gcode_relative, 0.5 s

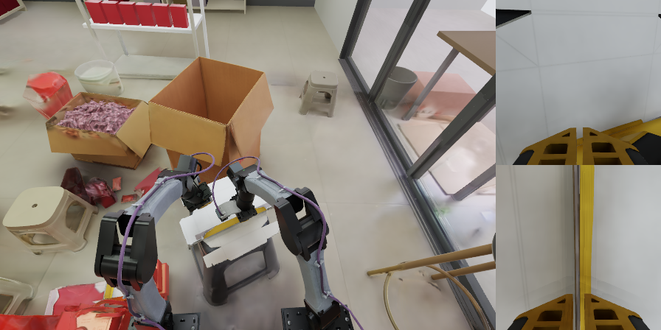R 338 -5 537, -11 17 -98, 91 41 -3, 3. L 383 117 587, 23 -33 -92, 37 -84 39, 0. Camera -65 -1 1345, 63 -4 -77, -5 -100 2

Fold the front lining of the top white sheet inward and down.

T1 G91 G1 X-0.2 Y0.0 Z-0.5 A0.0 B0.0 C0.0 S0.0
T2 G91 G1 X1.2 Y0.4 Z1.2 A0.1 B-0.3 C0.0 S0.0
